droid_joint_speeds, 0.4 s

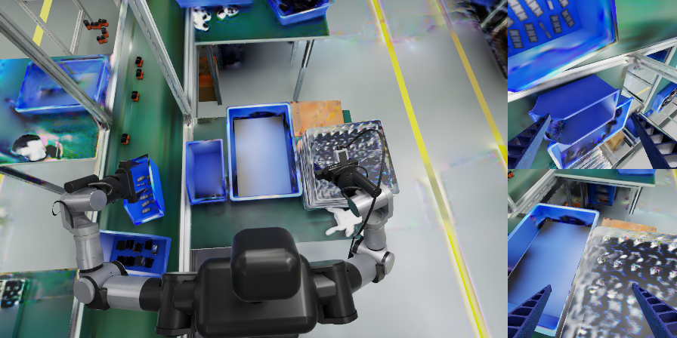R joints -18 -46 -27 -131 -59 90 -82, 442 -320 315, 78 22 -58, 26 -96 -1, 103. L joints -12 71 24 -92 87 82 2, 435 438 273, 54 -23 -81, 84 3 55, 103. Camera 75 -1 1278, 34 -2 -94, -7 -100 0

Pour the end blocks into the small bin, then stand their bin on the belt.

[0.00, 0.00, 0.00, 0.00, 0.00, 0.00, 0.00, 0.00, -0.43, -0.09, -0.39, 0.33, -0.19, 0.18, -0.90, 0.00]
